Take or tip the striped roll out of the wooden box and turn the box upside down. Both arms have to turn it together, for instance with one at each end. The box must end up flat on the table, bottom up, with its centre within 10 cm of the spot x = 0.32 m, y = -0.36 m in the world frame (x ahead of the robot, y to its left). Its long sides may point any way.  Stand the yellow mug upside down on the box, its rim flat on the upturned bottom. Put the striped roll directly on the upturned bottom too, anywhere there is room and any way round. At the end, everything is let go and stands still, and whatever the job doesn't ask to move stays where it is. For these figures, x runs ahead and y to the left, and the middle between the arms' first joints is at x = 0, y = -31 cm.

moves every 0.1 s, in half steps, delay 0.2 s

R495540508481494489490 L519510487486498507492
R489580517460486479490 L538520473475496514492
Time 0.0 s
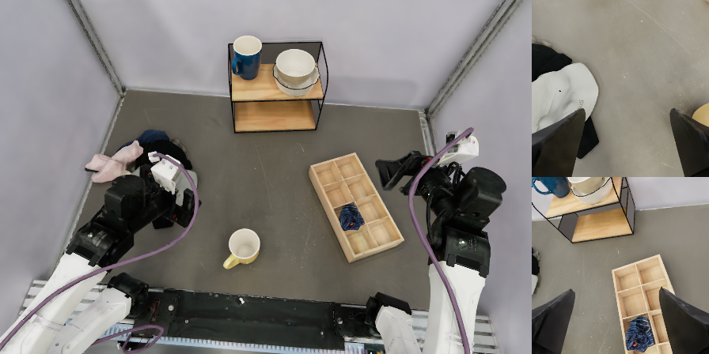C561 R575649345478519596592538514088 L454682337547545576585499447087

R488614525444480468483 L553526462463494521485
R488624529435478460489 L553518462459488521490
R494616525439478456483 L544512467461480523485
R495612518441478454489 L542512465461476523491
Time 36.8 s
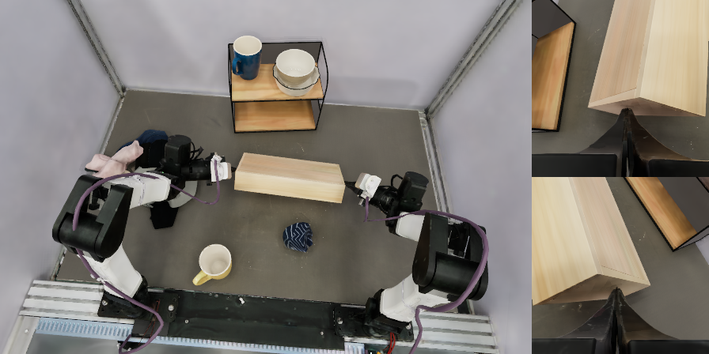C561 R559706360418518554545462581000 L483709368593530521506543410000

R458564439439484522500 L541552429448524496500
R473548462457490515500 L532546448460518497500
R488528479474496506500 L522532470476510498500
R505512488490502501500 L507516485490506499500
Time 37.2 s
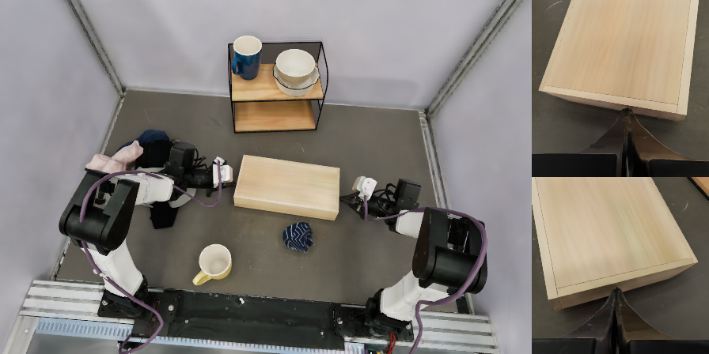C561 R558718353417528548546488588000 L482720361592537513506520402000

R517514491494504496500 L493518490492502501500
R524512494496506494500 L489516493492500503500
R538490493496506496500 L472490496
R554466494498506496500 L460464499
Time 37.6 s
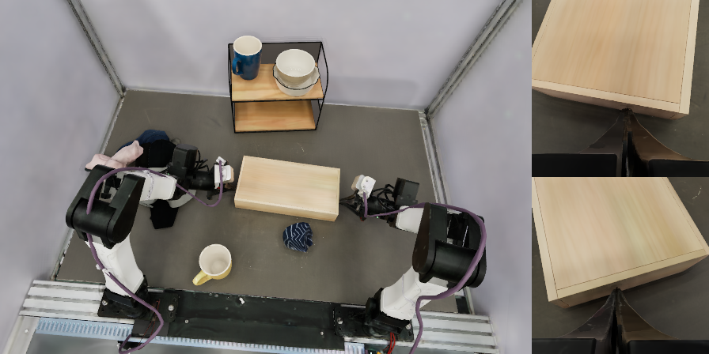C561 R558720353417531546546493589000 L482724360592538510505514401000

R548466495 L462462503
R528472492 L476458504
R503484484 L496466496508504499500
R497490484 L501476492506504500500
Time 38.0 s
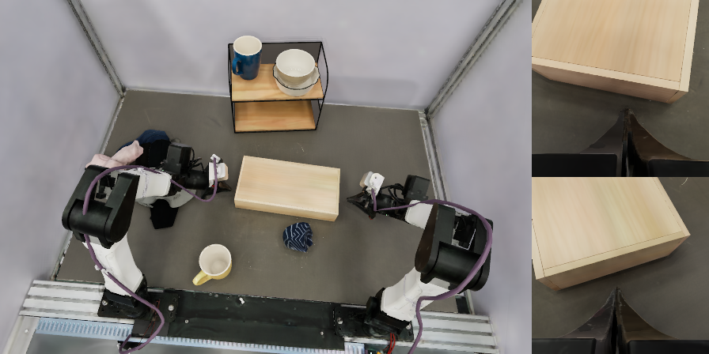C561 R565718354419534548548492587000 L477723360591540510507509401000

R499488492 L502478496506504500500
R502486496 L502478498506504500500
R502488496 L502480498506502498500
R502490498 L502486500
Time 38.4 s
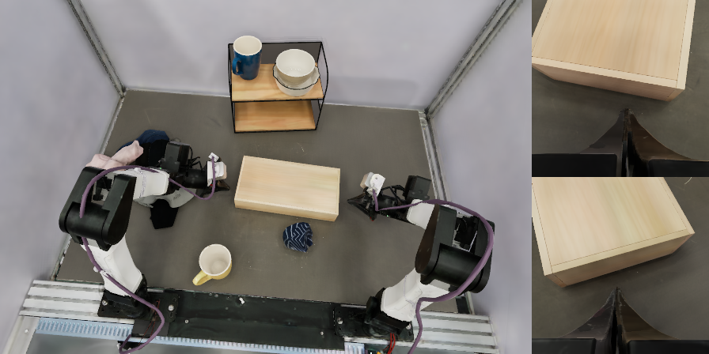C561 R565718352419535547548494588000 L476722360591541510506510401000

R500496496 L502492502
R498500496
R496502496
R498502496
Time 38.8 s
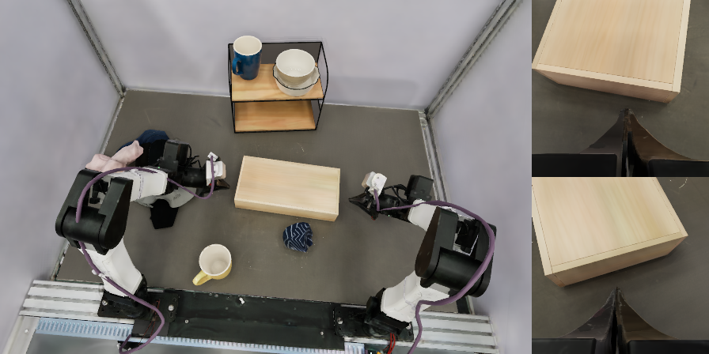C561 R566716352419534548548492587000 L476719360591540510506512401000

R498504496
R498504496
R498504496
hold
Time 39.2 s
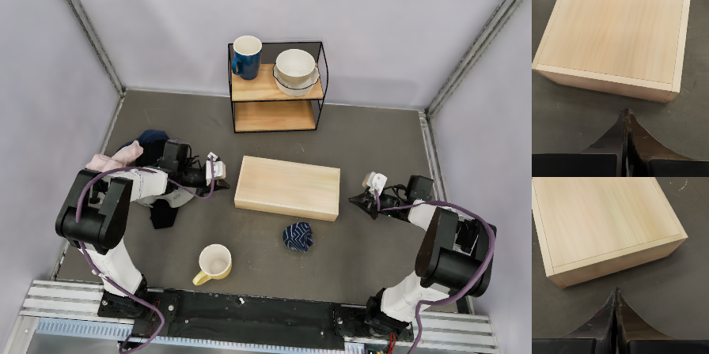C561 R565716352418533547548492588000 L476719360591539510505512401000

hold
L500504498
L500504498
L498504498
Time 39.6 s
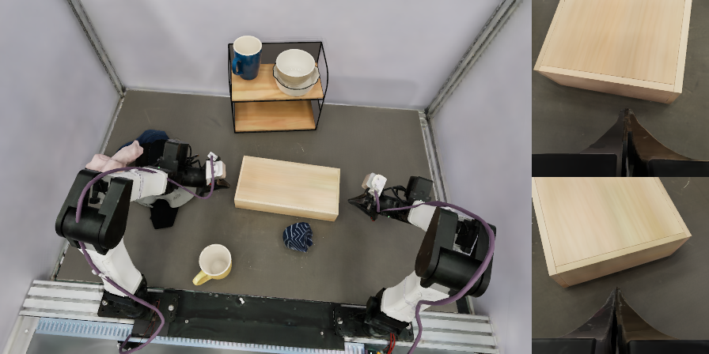C561 R565716352418533547548493588000 L477719360591539510505513401000

L498504496
L500504496
L500506496
L500506496
L498504496
R494460474 L491462483
R488420449 L484420469
R473410436490514497514 L479386453
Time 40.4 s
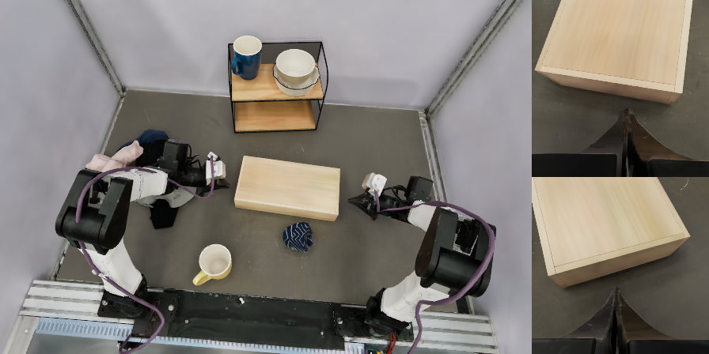C561 R565716352418533547548492588000 L477719360592539510506513401000

R463422434478526496509 L474364446
R450472443458544495518 L474388438493488509514
R447506460441560494509 L473418434481476515507
R454524475435574491519 L475460424468458526509
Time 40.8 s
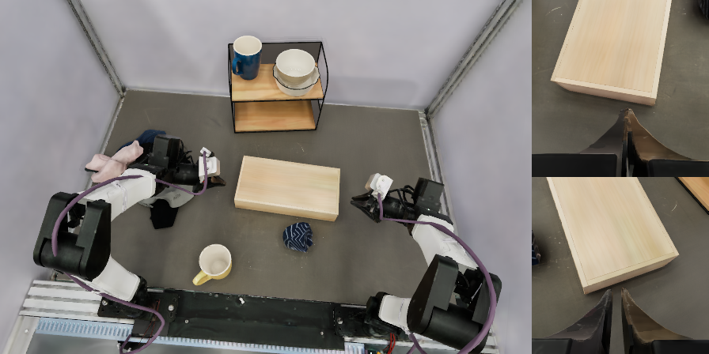C561 R561700344422533552552489585011 L475703355592538511506515401000

R467524488435584487513 L470492418458440537500
R476520496437592482520 L469524408449430544508
R482520495438596480512 L461540408445420548506
R484510497440598476520 L454544415445414550510
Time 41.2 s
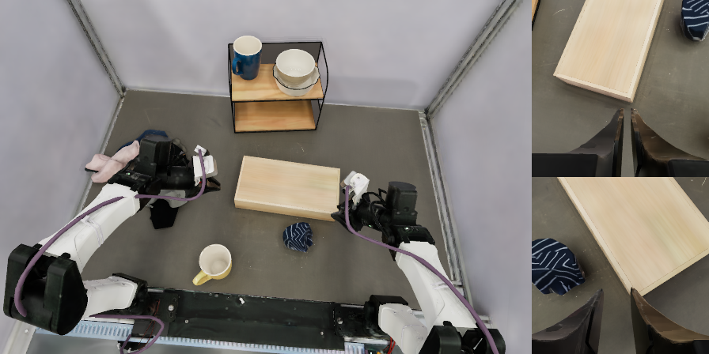C561 R548701336434551556568508573031 L473690343587544521519509402009

R486494501448600474513 L448546417448410552507
R486494501450600473521 L442544420449406552511
R486498495450598471513 L438538422454406553507
R485498489452596471520 L439522428460404553511
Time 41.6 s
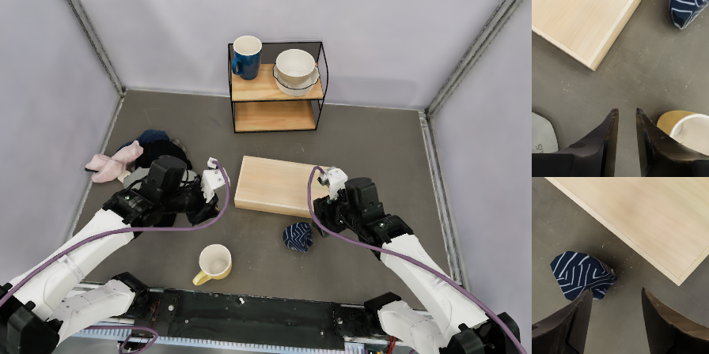C561 R539703331458573554588519543054 L473692326569565530545493411021

R481496487454594469512 L441504434466404553507
R479494481454590469520 L445500434470406552510
R476494478454588467512 L443504432470406552506
R495496482470566472509 L447504456481426543505
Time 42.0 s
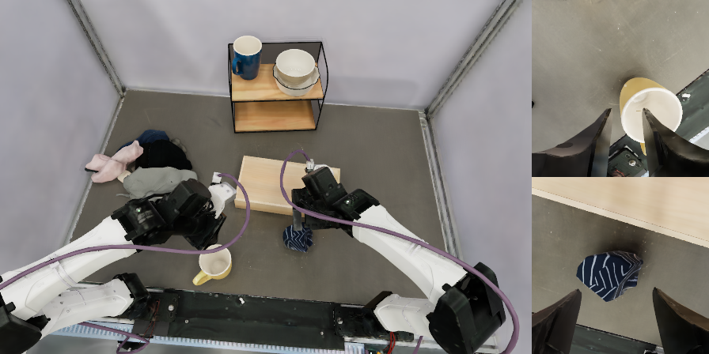C561 R531703328484589542599516503076 L470695311542585531574487434033

R513496487484544477500 L453498483494448530500
R528496492497526480500 L460492507505468520500
R526492502503514482500 L471490516511482513500
R521490511507508485500 L479488519513488511500
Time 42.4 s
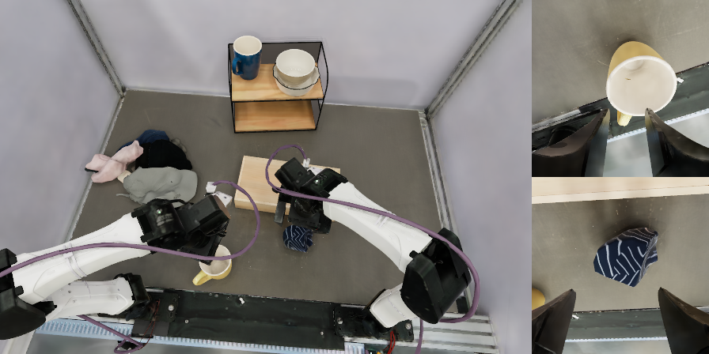C561 R526703325500597526596507473086 L467696301518595525591493460038

R517490515509504485500 L483488519513492509500
R513490517509502487500 L485488519513494509500
R509494515507500489500 L489492515509498507500
R507500510506500494500 L493496511506500506500
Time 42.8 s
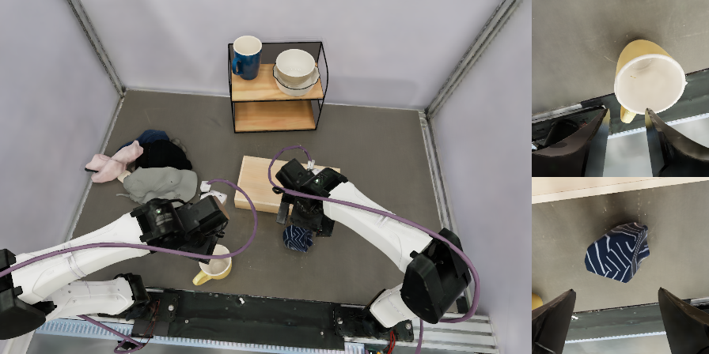C561 R528702324505597525595504469086 L465695302514595528594496465038

R504506504 L496500504
R502506500
R500506498
R500506498
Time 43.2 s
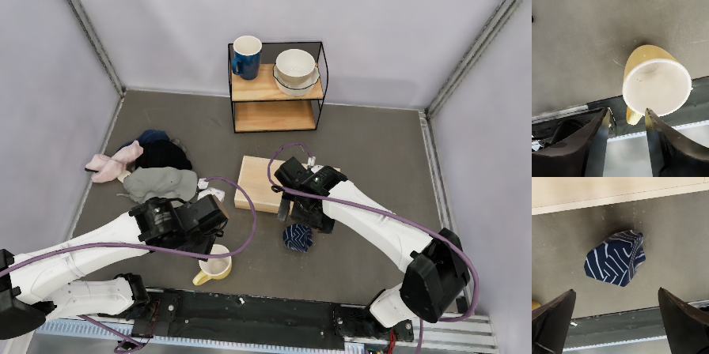C561 R529701326508596528595502468086 L464694304511594531594500467038

R500506498 L502502498
R500504498
R500504498
R500504498
R500504498
R500504498
R500504498
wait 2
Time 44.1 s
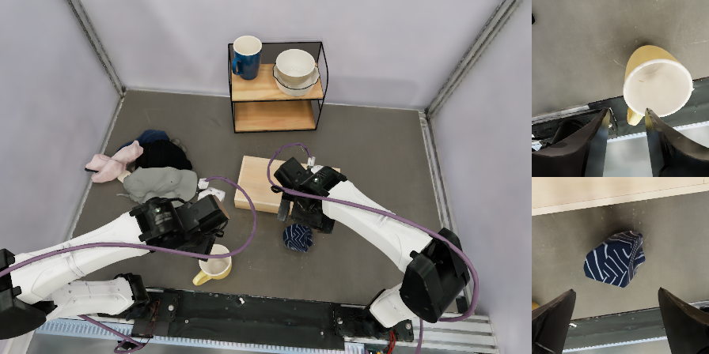C561 R529702326508595529595501468086 L464695304511594532594500466038

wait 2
R498500494498522500500 L500516496
R497500492498544500500 L500528494
R497500488498566500500 L500552494
R497496486500576498500 L498570494
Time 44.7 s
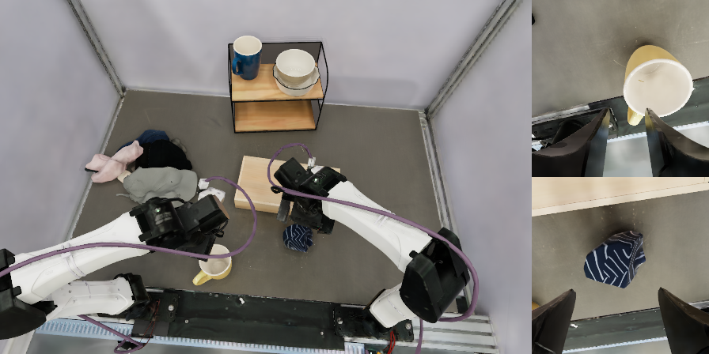C561 R529702326509596528594502465086 L464695304511594531594500466038

R499492490502574498500 L500572498
R498490498504570498500 L506566502502498494500
R502502504506550498500 L510548503503498492500
R502516506506534498500 L510536505503498492500
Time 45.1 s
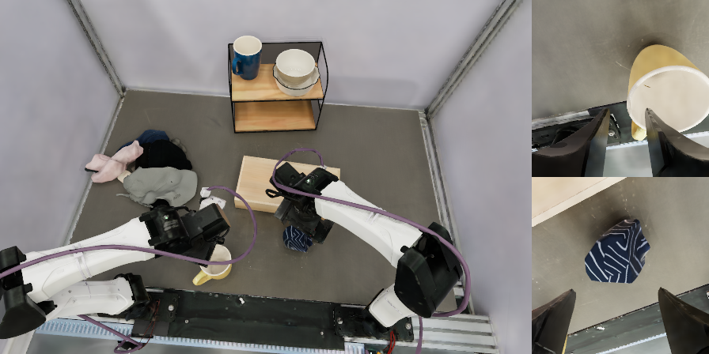C561 R528705323516596521579500439086 L462704302508595530594503465038

R504536506506518496500 L508520503501498492500
R506558504504510496500 L506512502502498494500
R506574504504506494500 L502510500
R501576508506504496500 L498510500
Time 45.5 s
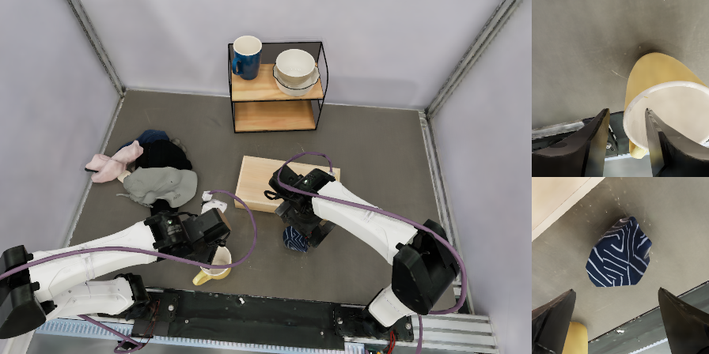C561 R528708322519596519568501427086 L464709303511595531594501465038

R497570512508502499500 L498510498
R497564514510502499500 L496510498
R503552510506502498500 L496508498
R499536512506502498500
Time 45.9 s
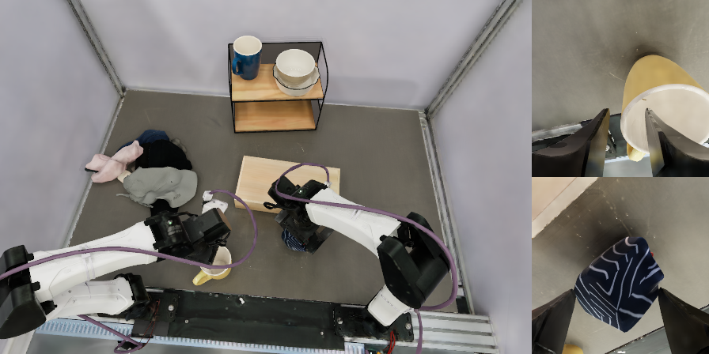C561 R528720322520596518567500426086 L464709303511594531594500465038

R497514514508502499500
R499504512508502499500
R505500508506502498500
R506498506504502496500
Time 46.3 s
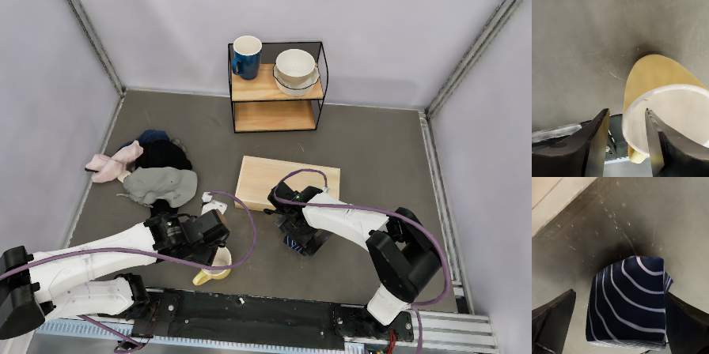C561 R528726322520596518567500426086 L464710303512594531594500465038

R506498504504502496500
R506496504504502496500
R506498504
R506498502
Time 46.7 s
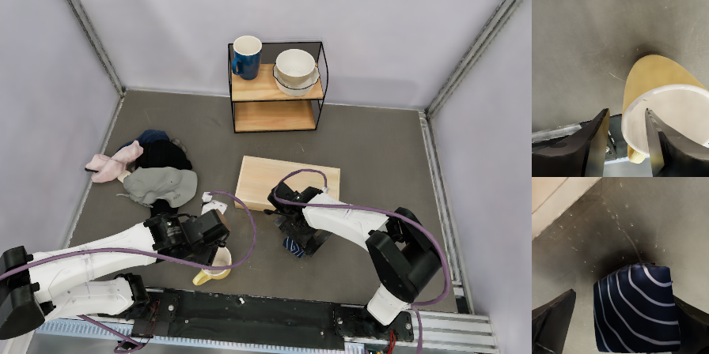C561 R528726322520596519567501426086 L464710303512594531594500465038

R504498500
R500498500
hold
hold
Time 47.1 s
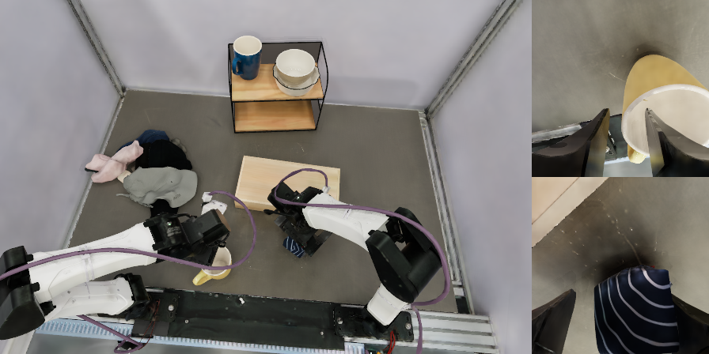C561 R528726323521596520566501425086 L464710303512594531594500465038

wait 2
R507498491
R517498483
R517498483500500500460 L500500500500500500462
R509494489500500502460 L500500500500500500462
R500490500502500504460 L500500500500500500475
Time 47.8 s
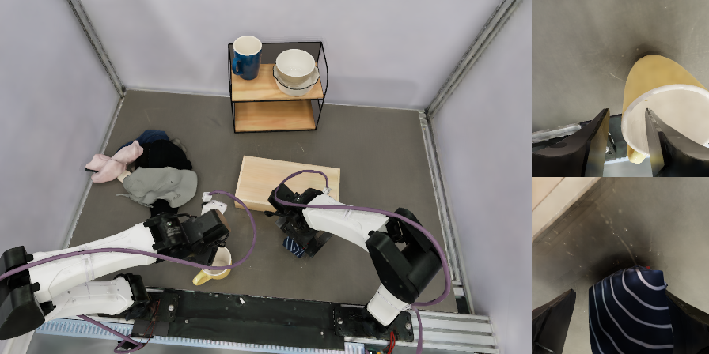C561 R530727321522596520566500425082 L464710303512594531594500465032

R498494502502500502460 L498500500500500502495
R498494502502500502460 L498500500500500502494
R498494502502500502460 L498500500500500502494
R498494502
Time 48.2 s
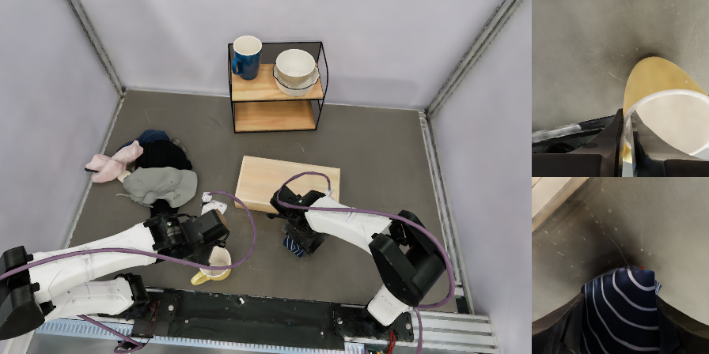C561 R530727320522595520566500425057 L464710303512594531594499465007

R500458502 L498468500
R500424500 L498436500
R500392500 L503412510500500498494
R496372506 L514394523501498492494
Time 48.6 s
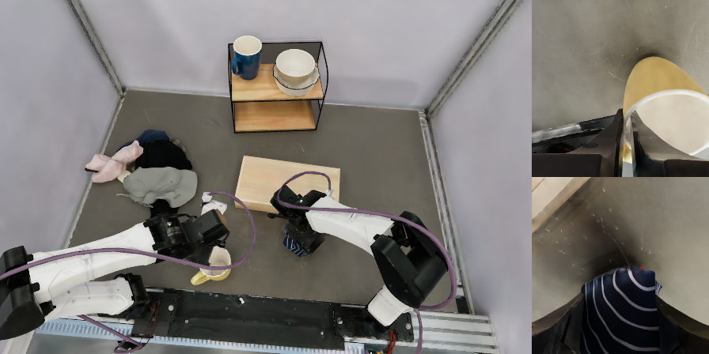C561 R531725320522596520566501425057 L463710302511595530594500465007

R504388522498492500490 L528410550498496466494
R518412533496484494490 L533430568490494445494
R533450568493466492490 L540450587485494427494
R541476599493452492490 L563450600490500411494
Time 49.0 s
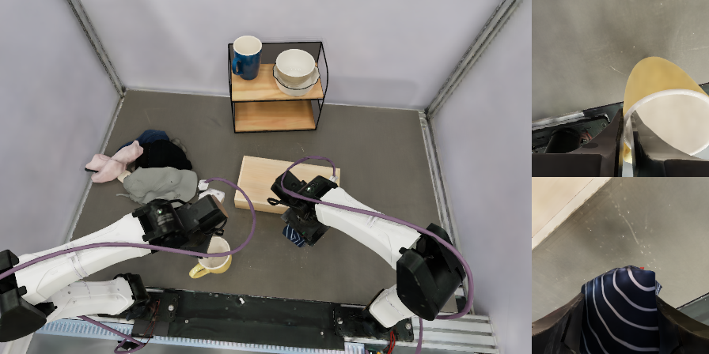C561 R528708323518595524567506426057 L464699306514595529595495470007

R543496625491440493490 L586448604495506398494
R536508636492430495490 L596448608499510394494
R524506645496424500490 L598450607498510392494
R518502649498422504490 L596442612500510390494
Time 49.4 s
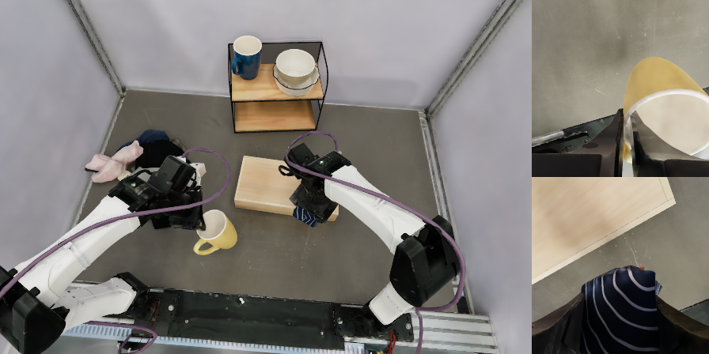C561 R536703337519595524577501436057 L466695321539588525592463486007

R513508627500430504490 L594430614504506387494
R507518604500440506490 L592418616504504385494
R498536562500456506490 L586410614506502383494
R493546539500470506490 L580402615506502383494
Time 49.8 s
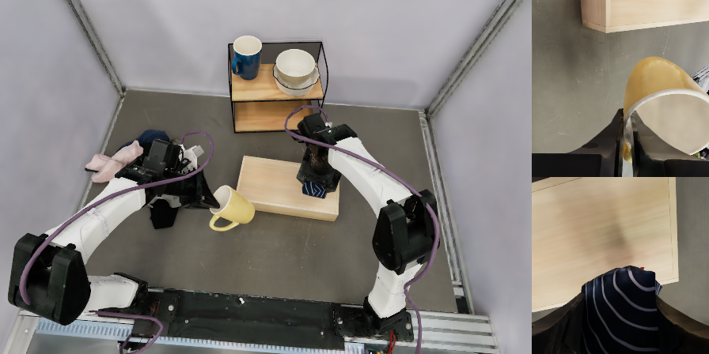C561 R541704356513596527592499461057 L474696337569568523571429497007

R490540529502482506490 L572396613508502383494
R491542521500488506490 L566388616510500381494
R493536517498492506490 L550392591513504401494
R493530515498494506490 L537400564514508419494
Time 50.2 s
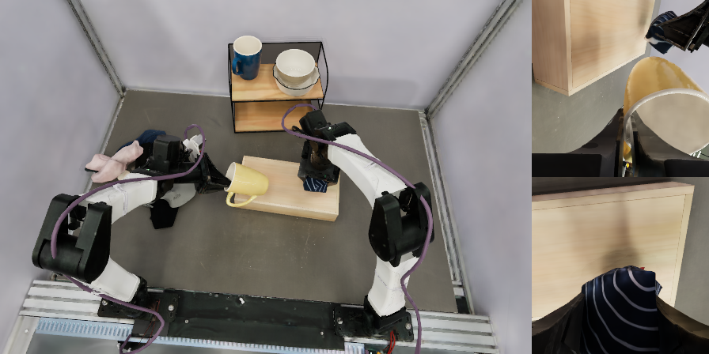C561 R541707361509595528596499473057 L483695353588539528539408508007

R493524513498494506490 L523408539517510435494
R495522512498494504490 L513414517521512450494
R497522510498494504490 L506418500524512464494
R497520510496496504490 L501424490526512476494
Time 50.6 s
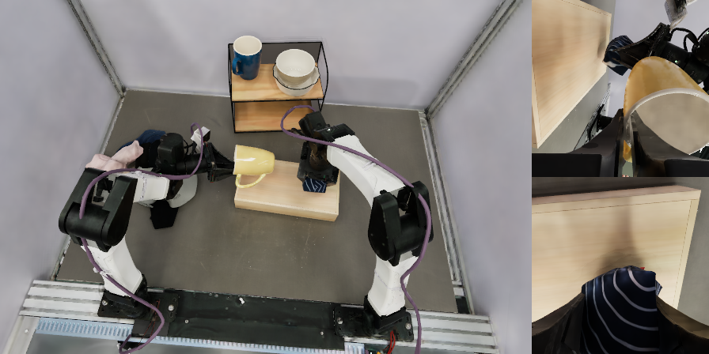C561 R541709361508595529596499474057 L488691363593516532512402513007

R497520508496496504490 L499434488527512484494
R498514506 L497450488523510488494
R498504506 L497458490522508492494
R498494504 L498464494520506493494
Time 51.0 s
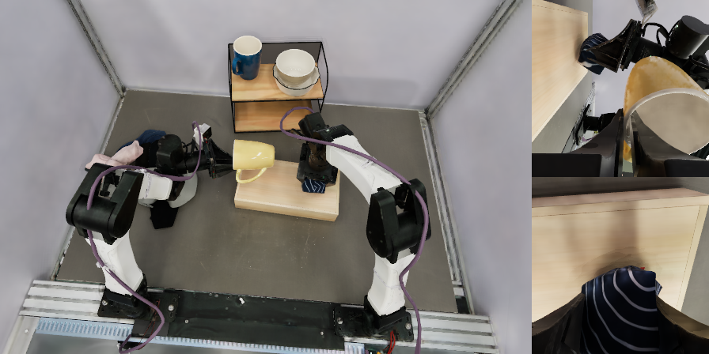C561 R541712362507596527597500475057 L489686364595506530503401511007

R498494504 L498470498518504495494
R500494502 L498476500514500497494
R500494502 L498482504510498497494
R500494502 L500488506506498500494
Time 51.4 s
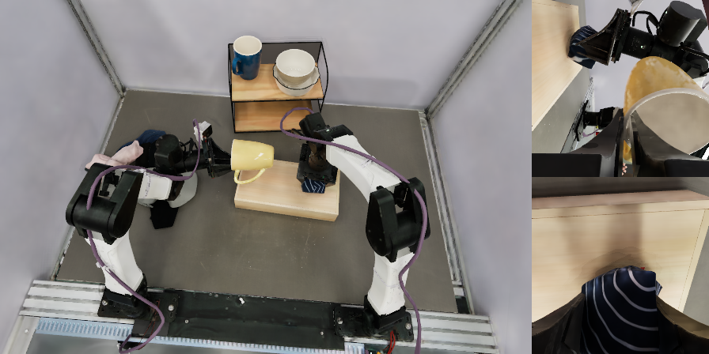C561 R540712362506596527597501476056 L489683362596502527500400506007

R500494502 L500490506
R500494502 L500492506
R500494502 L500492504
R500494502 L500492506
